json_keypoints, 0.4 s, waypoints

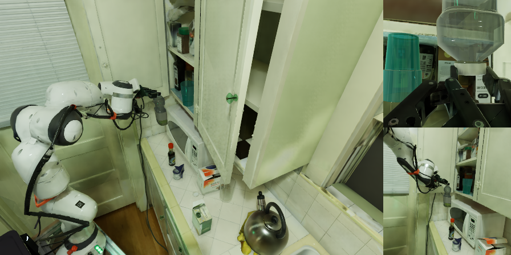R 686 194 439, 92 -16 -37, 16 99 -1, 39. Camera -77 -654 1006, 64 49 -59, 61 -79 1
{"arm": {"points": [575.8, 212.9, 483.0, 680.9, 165.3, 438.9, 690.6, 223.3, 438.6]}}

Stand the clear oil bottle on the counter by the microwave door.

{"arm": {"points": [588.2, 219.9, 315.3, 697.8, 192.9, 273.3, 700.9, 212.8, 273.4]}}
